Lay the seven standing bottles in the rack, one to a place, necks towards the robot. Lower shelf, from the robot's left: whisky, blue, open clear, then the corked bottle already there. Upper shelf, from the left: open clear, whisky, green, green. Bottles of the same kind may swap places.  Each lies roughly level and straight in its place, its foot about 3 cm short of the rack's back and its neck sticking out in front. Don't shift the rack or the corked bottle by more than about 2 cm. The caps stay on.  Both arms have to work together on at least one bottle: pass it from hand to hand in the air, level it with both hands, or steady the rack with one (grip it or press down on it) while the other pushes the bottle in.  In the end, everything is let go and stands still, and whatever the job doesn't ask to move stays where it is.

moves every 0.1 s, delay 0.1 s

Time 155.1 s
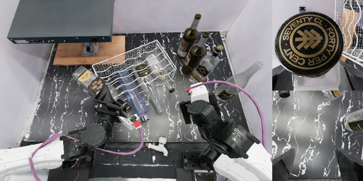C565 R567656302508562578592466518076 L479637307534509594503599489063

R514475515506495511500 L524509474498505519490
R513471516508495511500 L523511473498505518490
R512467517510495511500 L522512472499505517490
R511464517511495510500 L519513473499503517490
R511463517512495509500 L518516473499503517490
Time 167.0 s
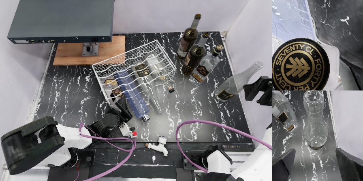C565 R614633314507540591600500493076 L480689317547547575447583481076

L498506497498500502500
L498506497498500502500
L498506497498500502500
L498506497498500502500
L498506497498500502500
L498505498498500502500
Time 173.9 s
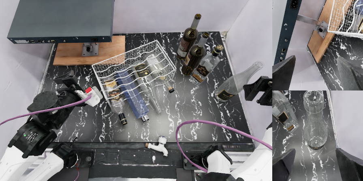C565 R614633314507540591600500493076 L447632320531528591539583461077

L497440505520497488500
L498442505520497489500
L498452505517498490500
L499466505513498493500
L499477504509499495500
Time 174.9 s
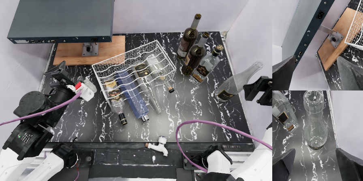C565 R614633314507540591600500493076 L447617323531509595549584476077

L500503500
L500503500
L500503500
L500503500
L500503500
L500503500
L500503500
L500503500
L500503500
R503499505501501500500 L500503500
R506499510501503500500 L500503500
R507500523501503499500 L500503500
R508503535502503500500 L500503500
R508504530501503500500 L500503500
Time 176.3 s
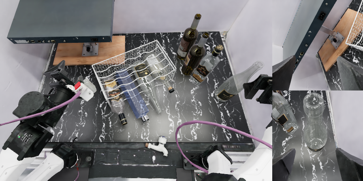C565 R614634318506540591600500493076 L447617323531509595549584476077

R510503529502504500500 L500503500
R509502527502504499500 L500503500
R507502528502503499500 L500503500
R506503526 L500502500
R507501521502503499500
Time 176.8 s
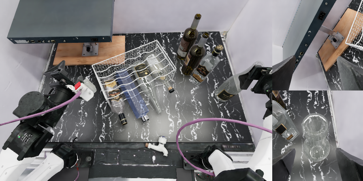C565 R615637327506541591600500493076 L447617322531509595549584476077

R507498519503502499500
R506497517503502499500
R505497515
R503497514502501499500
R502497513501500499500
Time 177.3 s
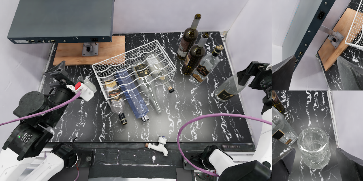C565 R616639332507541591600501492076 L447618322531510595549584476077

R501499513
R502497512
R503494510502500499469
R504492508503501499469
R504491507503501499477
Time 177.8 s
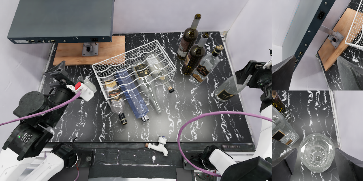C565 R615641334505542591600501494058 L447618322531510595549584476077

R504490507503501498500
R504491507503501499500
R504491506
R502492505
R501494503502500499489
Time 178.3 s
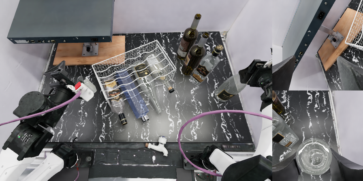C565 R616640335506541591600501493046 L447618322531510595549584476077

R500497501501500499489
R500499500500500500491
hold
hold
hold
R500500499499500500464
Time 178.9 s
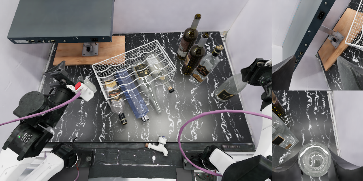C565 R616639336506539592600501493037 L447618322531510595548584476077

R500500499499500500464
R500500499500500500464
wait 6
R500493502502500498490
R501487504505499497490
R501483505506499496490
R501479505507499495490
R501473504507499495490
R501468504507499495490
R501456503506499495490
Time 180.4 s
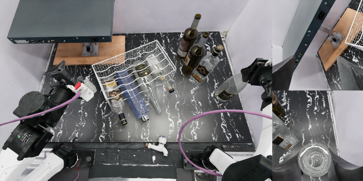C565 R616639335506540591600501493037 L447618322531510595548584476077

R500444503507499494490
R498425503510497490490
R496410504513495486490
R496421506514495485490
R487424503516491480490
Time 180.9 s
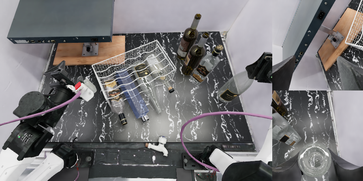C565 R615624333507542590600499493037 L447618322531510595548584476077

R478431499517488476490
R468430492518486472490
R474430492520489475490
R483429495521492478490
R484423495524491475490
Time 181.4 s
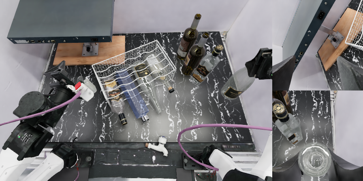C565 R606617331501540592599487504037 L447618322531510595548584476077

R478420494525489471490
R479427495524489473490
R473420490527488470490
R483425493525491475490
R478422492527489471490
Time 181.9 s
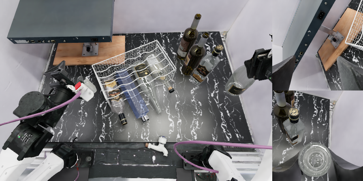C565 R599610328497535594595472513037 L447618322531510595548584476077

R485428495525492475490
R479423491528490471490
R485427492527492475490
R480421488530491471490
R486425491529493474490
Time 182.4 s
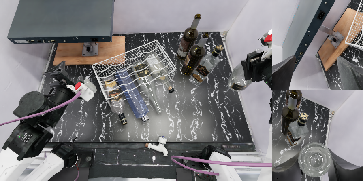C565 R592605326492530595589460521037 L447618322531510595548584476077

R480420488531491470490
R486425491529493474490
R483420487532491470490
R489424490530494474490
R493426492529496477490
